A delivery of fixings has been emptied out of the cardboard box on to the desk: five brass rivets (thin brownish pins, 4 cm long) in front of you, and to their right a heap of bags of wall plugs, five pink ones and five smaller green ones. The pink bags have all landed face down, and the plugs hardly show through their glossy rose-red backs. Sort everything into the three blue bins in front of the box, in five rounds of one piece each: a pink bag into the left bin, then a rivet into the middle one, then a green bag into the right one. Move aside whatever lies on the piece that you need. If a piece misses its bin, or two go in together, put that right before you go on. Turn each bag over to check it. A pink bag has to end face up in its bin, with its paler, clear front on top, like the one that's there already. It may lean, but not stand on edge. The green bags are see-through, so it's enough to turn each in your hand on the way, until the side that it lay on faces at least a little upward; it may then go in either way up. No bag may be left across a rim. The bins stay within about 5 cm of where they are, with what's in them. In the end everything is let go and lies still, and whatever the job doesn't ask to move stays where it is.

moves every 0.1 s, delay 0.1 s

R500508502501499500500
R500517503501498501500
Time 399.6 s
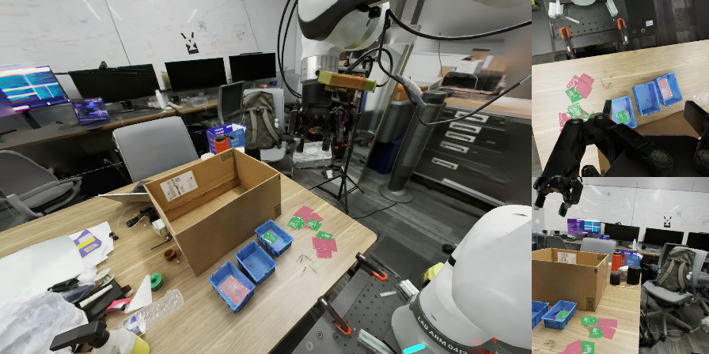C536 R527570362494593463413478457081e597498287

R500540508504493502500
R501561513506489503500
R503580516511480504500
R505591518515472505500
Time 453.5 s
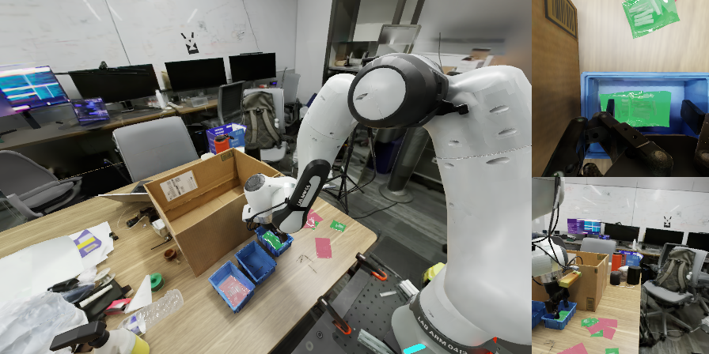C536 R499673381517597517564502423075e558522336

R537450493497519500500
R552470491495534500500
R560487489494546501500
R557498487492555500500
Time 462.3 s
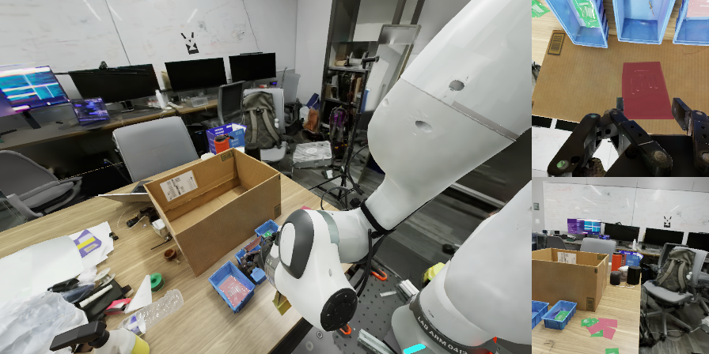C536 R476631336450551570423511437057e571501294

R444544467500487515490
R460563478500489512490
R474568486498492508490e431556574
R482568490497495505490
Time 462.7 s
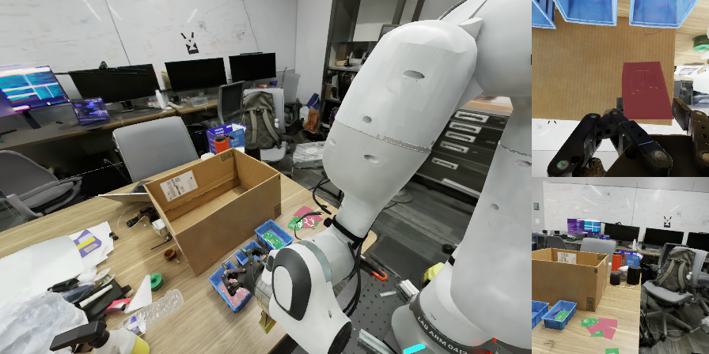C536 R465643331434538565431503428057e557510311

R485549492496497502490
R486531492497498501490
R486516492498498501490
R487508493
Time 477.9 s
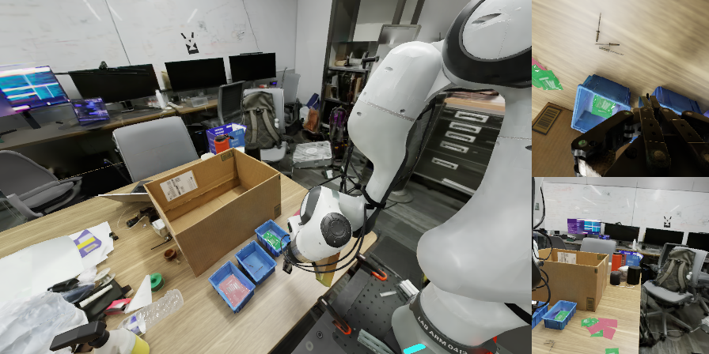C536 R506664347478591536456523413002e579510330

R470499512490481485497
R473501510487483486497
R473502508486485488497
R468503507484485488497
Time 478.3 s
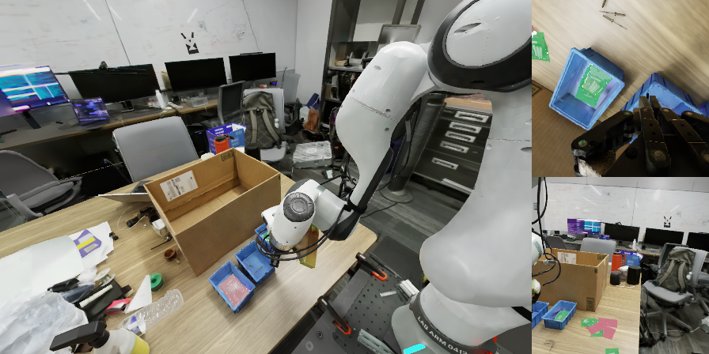C536 R495662349489597521476517405002e575513333

R463503506483485488497e493526533
R460512506483486488497e488537542
R458521505484487489497
R469538503488491492497
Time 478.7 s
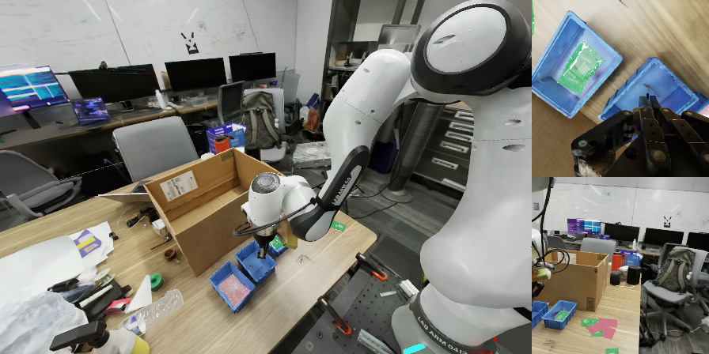C536 R484663351497600506489505401002e572521341

R479551501492494495497
R491552502495497497497
R499547505498498497497
R500534509
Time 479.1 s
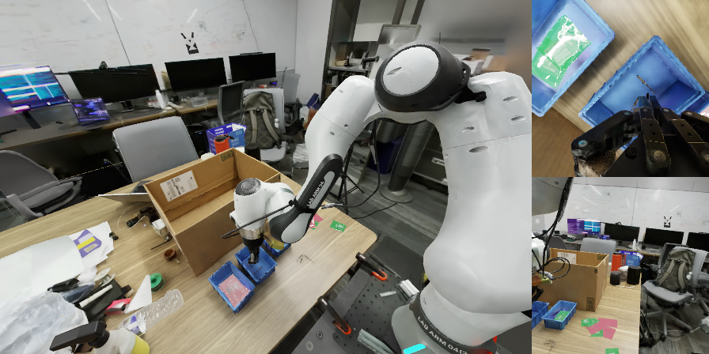C536 R481676349500600498492498400002e567530349

R499524511
R499515511
R499509510
R500505509
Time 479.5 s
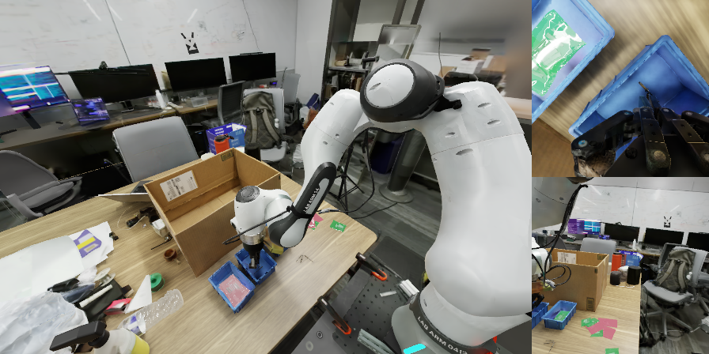C536 R480680349500600497493497400002e565535352

R501504509
R502504510
R502504508
R501503505
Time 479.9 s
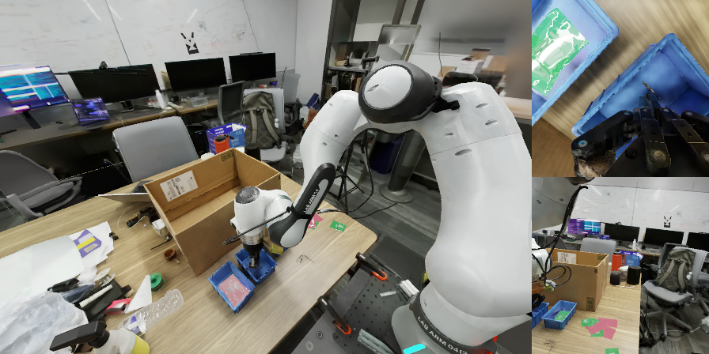C536 R480681351500600499493499400002e565535352

R500501502
hold
hold
hold
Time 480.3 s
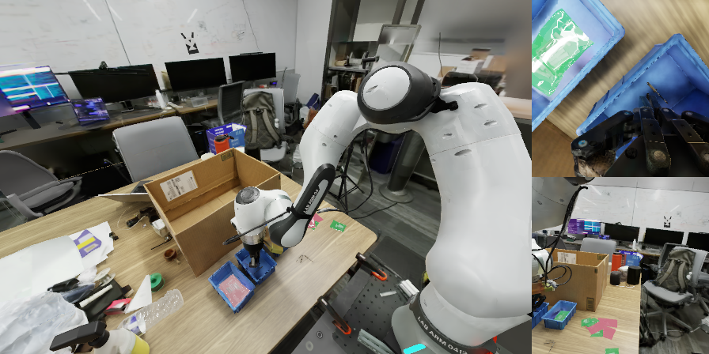C536 R480681351501600500493500400002e564535352

hold
R501492500500500500540
R501484500500500500540
R501461500500500500540
R502438500500501500540
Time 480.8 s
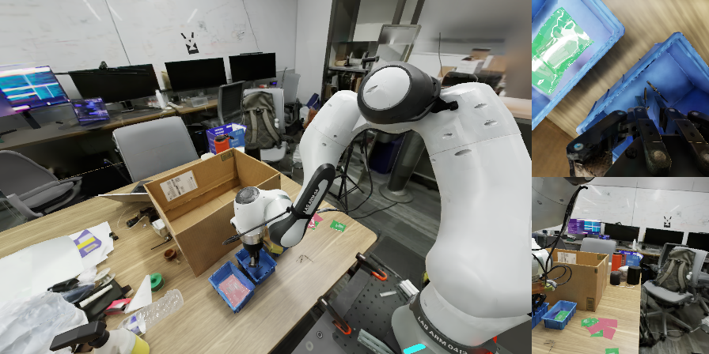C536 R479679351499600500492500400022e566533351

R506416500501506503540
R513404500503511505540
R525411504504515506534
R533423508505517507525e537430420
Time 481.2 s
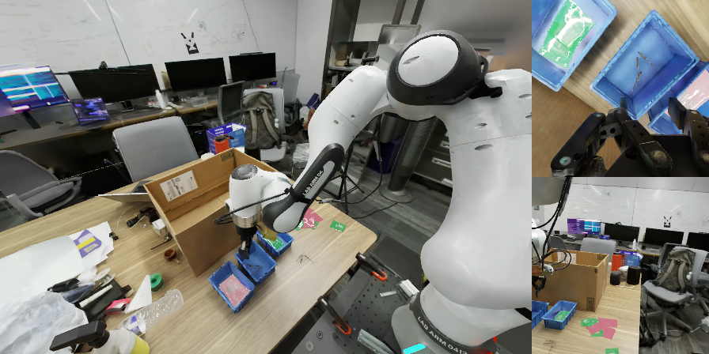C536 R474651353489599500479498402063e576520341

R547450524503523511516e533443425
R557471538503527513507
R567489552498535516500
R569497557493541520500
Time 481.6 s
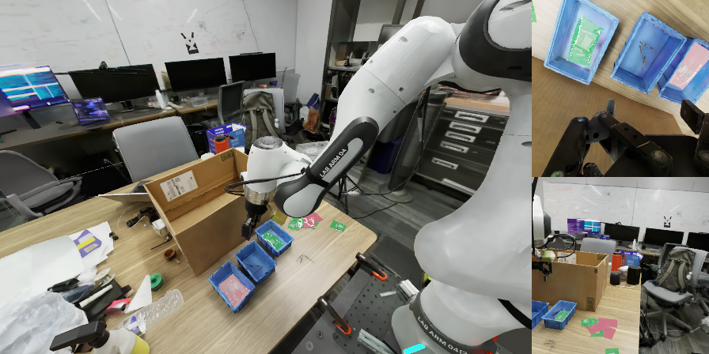C536 R486640365474596505451491413075e588509330

R564500555484544519500
R557500550477545519500
R546498544468544515500
R536495540461542513500
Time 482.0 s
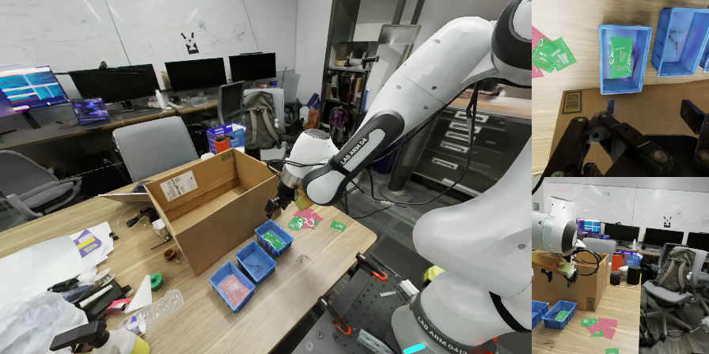C536 R504641381463593504423471443075e601510330

R531494537455538507500
R526490537451534503500
R524488538451530498500
R524489538451527494500
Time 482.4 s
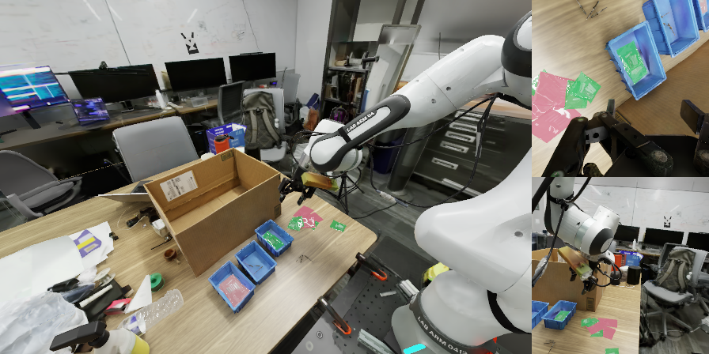C536 R519641395458587475410457499075e615521340

R523494537454522491500
R520499536456519489500e480545548
R512517528458516487500e472556554
R505533521460514486500
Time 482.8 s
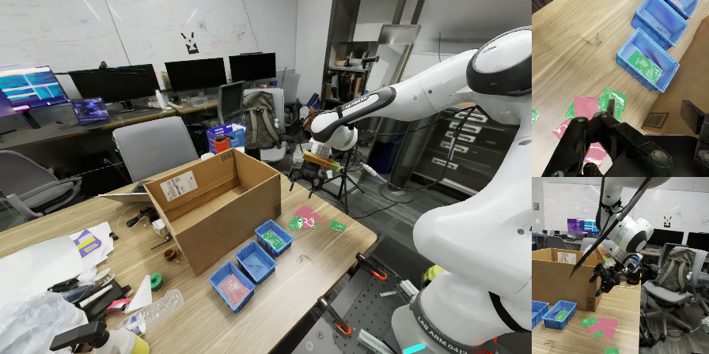C536 R528643404462579452408474530075e614532351

R496551511462512486500
R491563505464511487500
R490559502471508491500
R491550503478506494500
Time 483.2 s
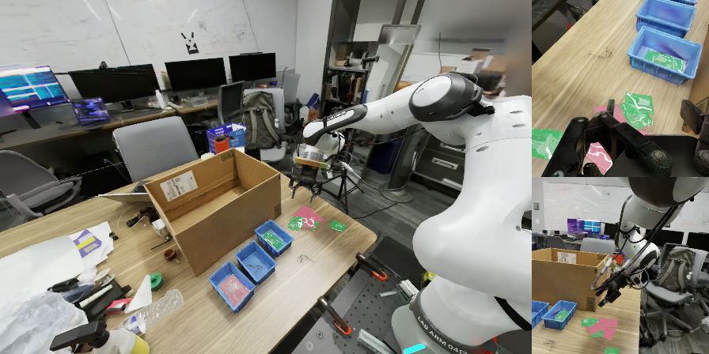C536 R529661405469566431410503544075e605551364

R493533505485505498500
R496519507490503499500
R498504507494502501500e488519505
R499495505496501501500e492508502
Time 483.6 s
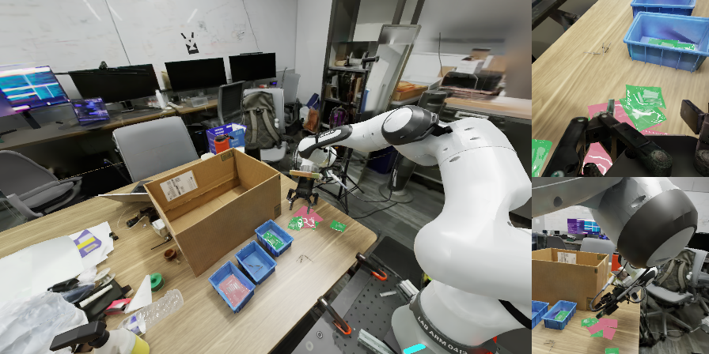C536 R528673405469559426412511546075e599565369

R498490503497500502500
R497488501497500503500
R497488500497501503500
R498490499497501503500
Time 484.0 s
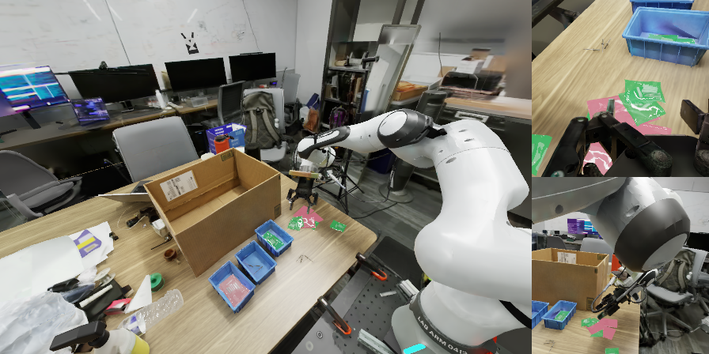C536 R528673407469559425412512546075e598567370

R498491499497501503500
R498494499498500503500
R499496499
hold
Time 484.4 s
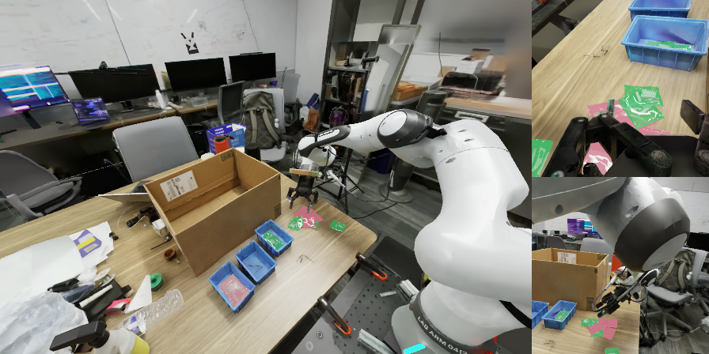C536 R527671406467557424412512547075e598567370

hold
hold
hold
hold
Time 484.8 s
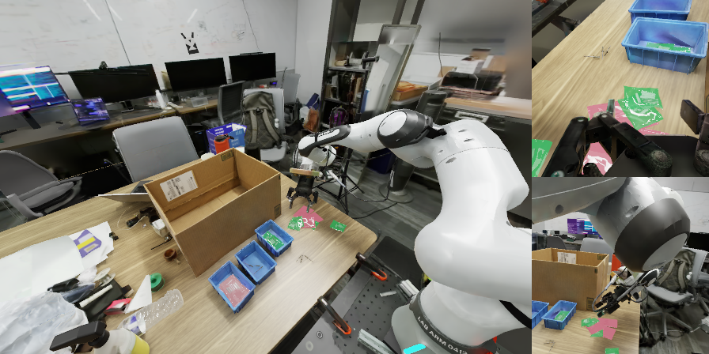C536 R527671406467556424412511546075e598567370

hold
R498504495500500499500
R495507491499501498500
R491513483498501496500
R488518477498502494500
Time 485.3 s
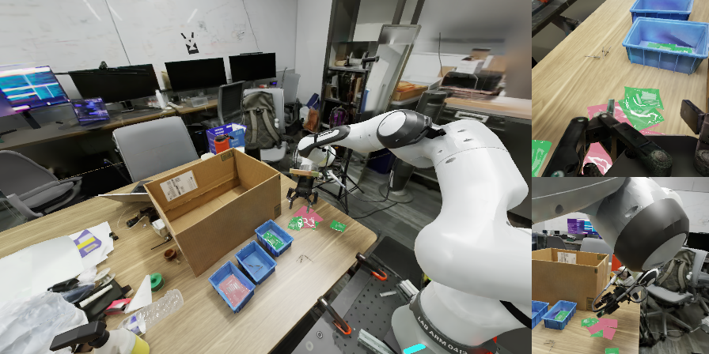C536 R527672405468556423411512545075e597567370

R487520478498503494500
R488521482499504494500
R492518489500504495500
R494515495501504497500
